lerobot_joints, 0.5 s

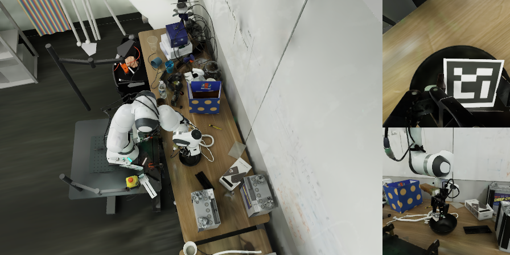R joints -10 23 7 -144 5 156 20, 398 6 118, -20 10 -97, 46 89 0, 64. Camera 378 -762 1980, 3 46 -89, 100 -8 0
{"j1.pos": -9.6, "j2.pos": 22.6, "j3.pos": 7.4, "j4.pos": -143.9, "j5.pos": 5.2, "j6.pos": 155.6, "j7.pos": 19.5, "grip.pos": 75}

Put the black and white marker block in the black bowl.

{"j1.pos": -9.8, "j2.pos": 34.1, "j3.pos": 5.0, "j4.pos": -137.5, "j5.pos": 5.0, "j6.pos": 163.1, "j7.pos": 19.5, "grip.pos": 28}
